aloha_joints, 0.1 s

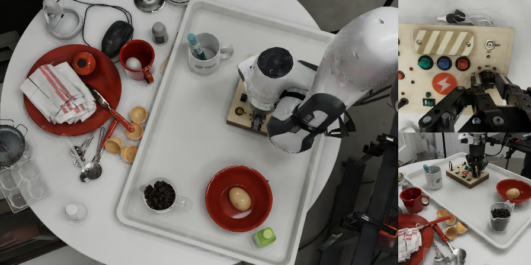R joints -13 41 1 -128 -6 169 -10, 499 -100 52, 0 1 -100, -7 100 1, 24. Camera 485 363 1427, 10 -26 -96, -94 -35 0
[-0.232, 0.720, 0.013, -2.231, -0.101, 2.956, -0.183, 0.29]

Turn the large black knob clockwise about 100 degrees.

[-0.118, 0.716, -0.061, -2.237, 0.145, 2.948, 0.242, 0.00]
